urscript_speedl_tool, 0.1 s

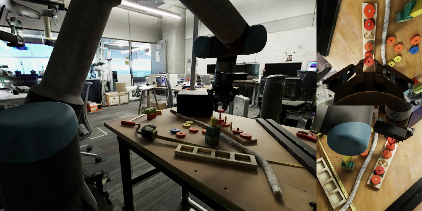R 272 162 697, -2 99 11, -98 0 -20, 33. Camera 250, 0 21 98, 100 2 0

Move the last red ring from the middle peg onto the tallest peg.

speedl(in_tool([0.000, -0.001, 0.005, 0.00, 0.00, 0.00]), a=5)
rq_move(254)
